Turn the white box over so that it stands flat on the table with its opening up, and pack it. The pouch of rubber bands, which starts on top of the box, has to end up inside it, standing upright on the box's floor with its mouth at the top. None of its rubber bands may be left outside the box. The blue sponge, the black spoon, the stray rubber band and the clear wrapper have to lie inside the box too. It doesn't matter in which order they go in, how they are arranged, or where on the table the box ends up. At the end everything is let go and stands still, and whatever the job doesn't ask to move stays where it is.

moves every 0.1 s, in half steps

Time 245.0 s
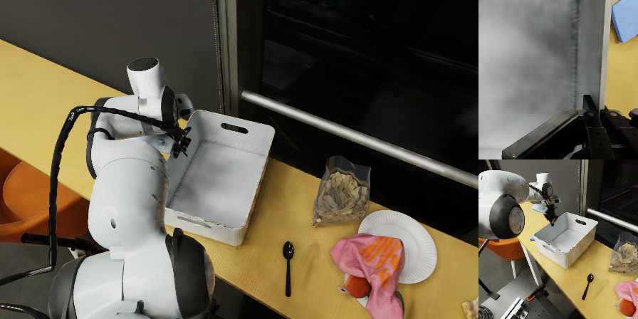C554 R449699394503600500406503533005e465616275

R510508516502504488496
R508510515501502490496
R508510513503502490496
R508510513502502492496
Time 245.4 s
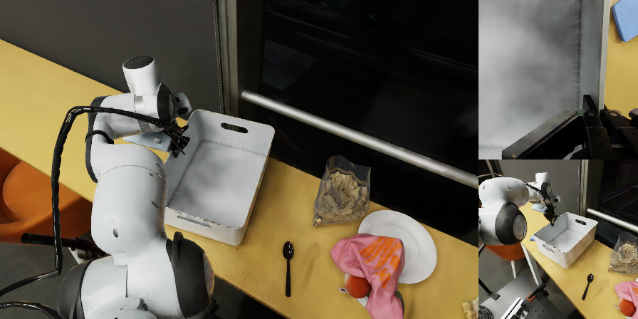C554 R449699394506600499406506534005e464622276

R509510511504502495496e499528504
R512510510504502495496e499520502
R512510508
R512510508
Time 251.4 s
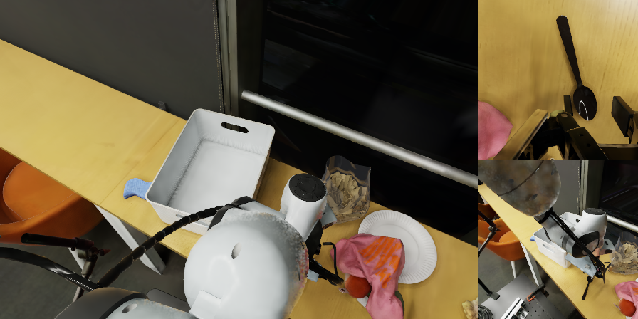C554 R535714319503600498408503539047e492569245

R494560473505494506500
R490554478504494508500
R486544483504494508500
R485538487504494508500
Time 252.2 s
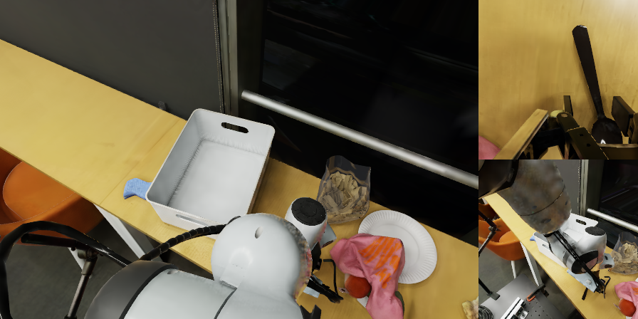C554 R538728314503600497408504538047e496576252

R484512497506494506500
R484510497504496508500
R484510497504496508500
R484504499505496506500
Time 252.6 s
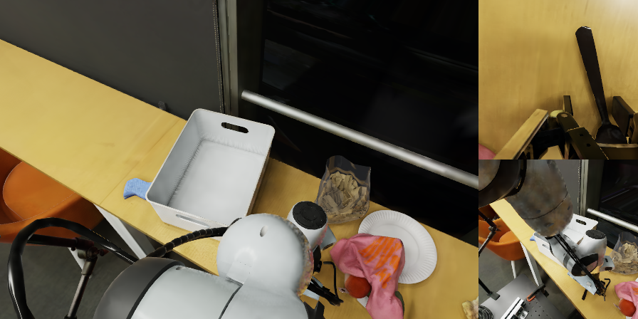C554 R538731314502600498408503538047e497577253

R483502501505494506500
R482502498505494506500
R482502498505494506500
R482502498505496506500
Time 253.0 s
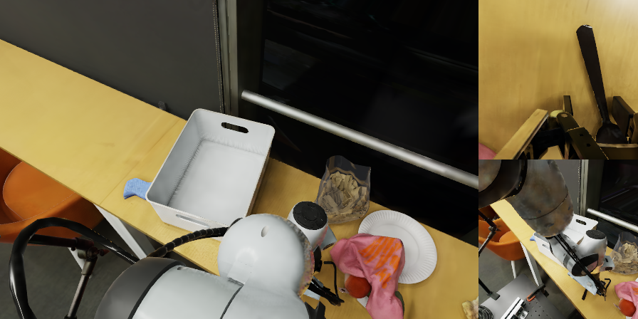C554 R538731314502600498407503537047e497577253

R482502498505496506500
R482500497503496505500
R483500495503496505500
R483500495
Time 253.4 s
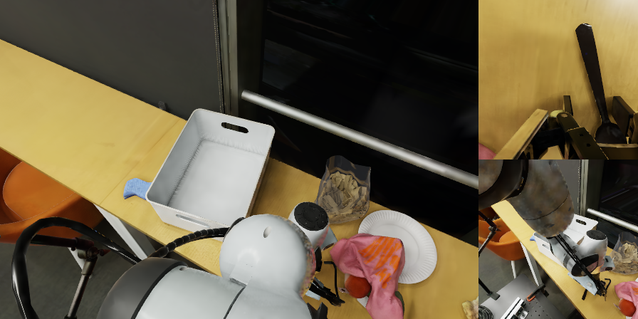C554 R538731315502600499407502537047e497577253

R483500495
R483500495
R483500495501498504460
R483500495501498504460
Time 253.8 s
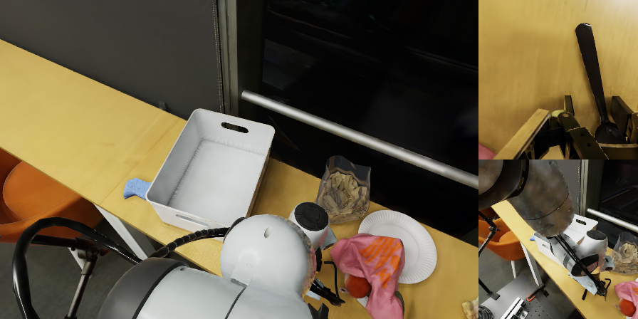C554 R538731315501600499407501537040e498577253

R483502495501498504460
R486504490501498504465
R490504486499498502474
R490506484499498502483
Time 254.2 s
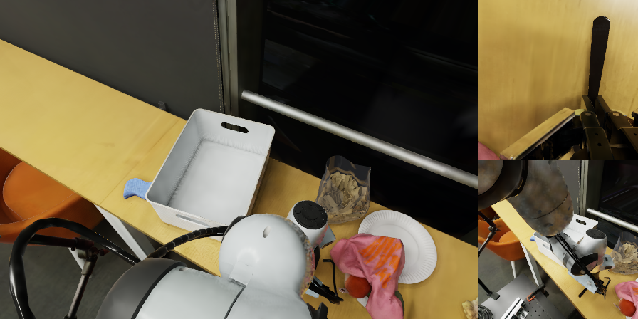C554 R537730316501600500407501537009e497577253

R500500500500500500500
hold
hold
R499500497500500500514
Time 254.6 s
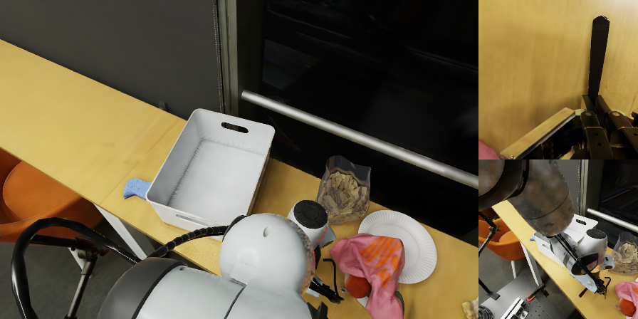C554 R538730317501600500407501537009e497577253

R497500497500500500492
R497498497500500500492
R495498496500500500484
R495498496500500500492
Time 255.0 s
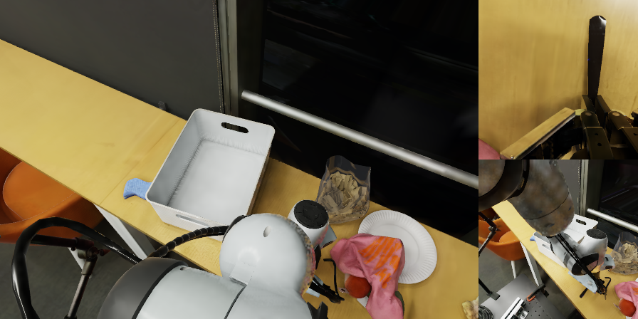C554 R538730317501600500407501537009e497577253

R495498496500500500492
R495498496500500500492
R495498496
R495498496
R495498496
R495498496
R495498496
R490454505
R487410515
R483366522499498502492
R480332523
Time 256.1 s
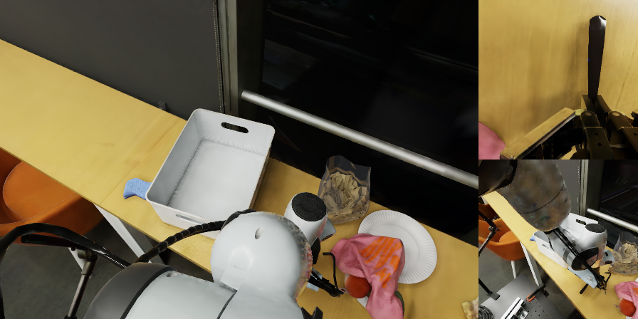C554 R537723320502600501407502536009e495574250

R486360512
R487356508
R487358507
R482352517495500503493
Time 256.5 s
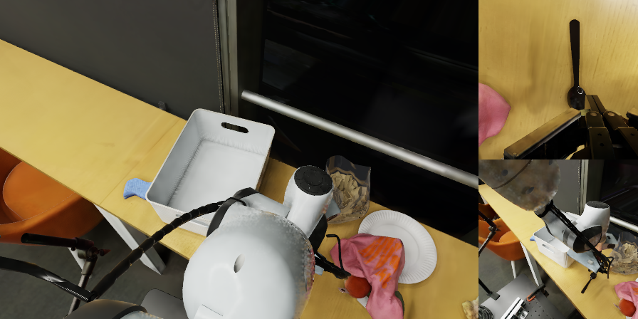C554 R535704324501600502407500536001e492566241

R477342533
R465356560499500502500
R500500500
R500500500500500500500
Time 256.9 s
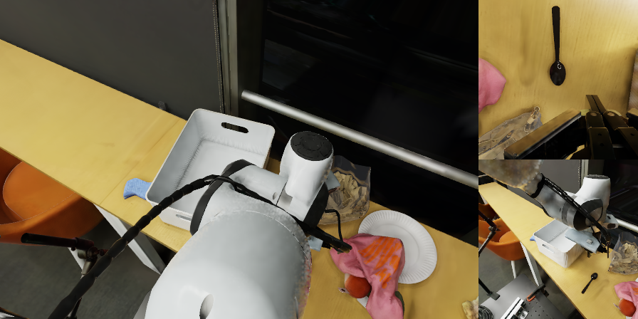C554 R531689329501600503407499536001e489562235

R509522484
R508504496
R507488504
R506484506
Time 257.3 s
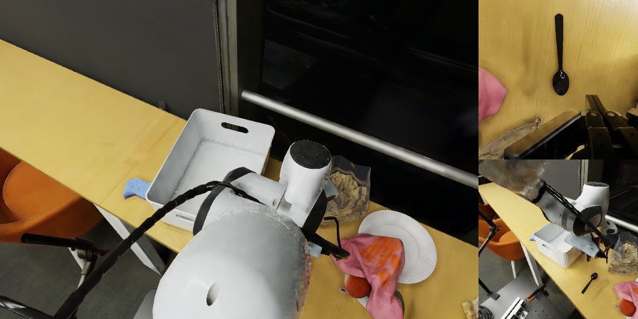C554 R531693328501600502407500536001e489562236

R506484506
R508440502502500501540
R508398500502500501540
R521416473499508502540
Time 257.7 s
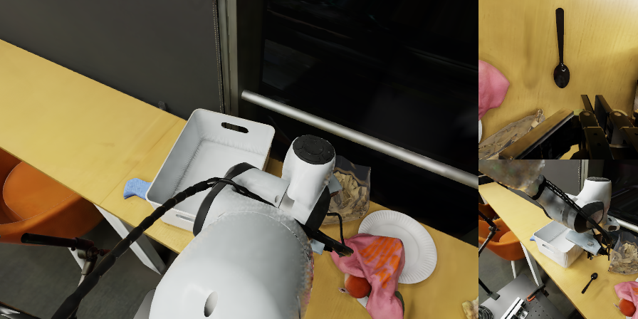C554 R533688329501600504407499537016e489561235

R530452444495516503535
R531488434491518501527
R520538441491514501518
R507570458491508501510
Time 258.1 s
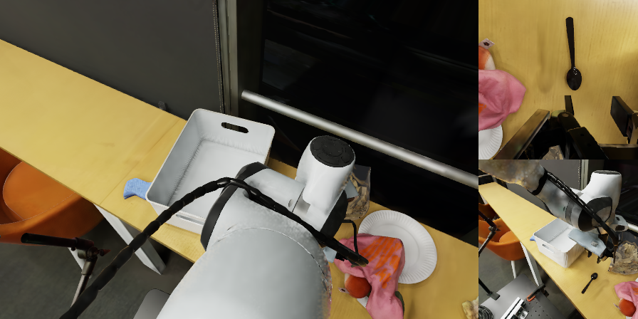C554 R538685323500600502410499543046e490560231

R499588475494504500500
R499600489
R501608496
R500608500
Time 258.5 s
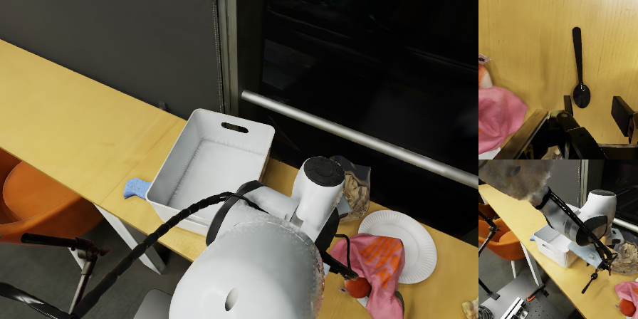C554 R538699320501600500410501544047e491563237

R499608502
R501606503
R501598503
R503574503
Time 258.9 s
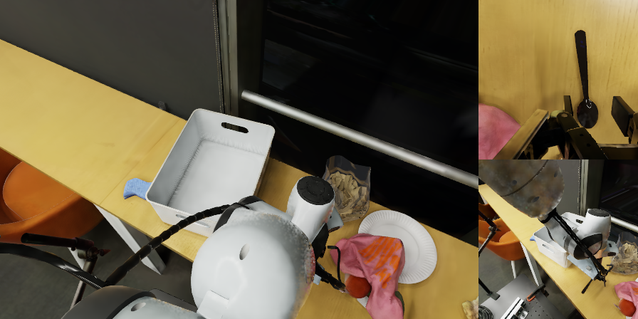C554 R538714319502600499411502546047e493569245

R503562505
R503550509503496503500
R503544511503496503500
R502540513
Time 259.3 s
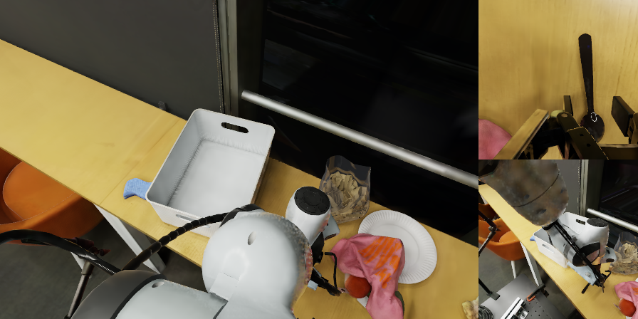C554 R538721318502600499411502545047e494573249

R503538511
R502532513
R503530511
R503526511
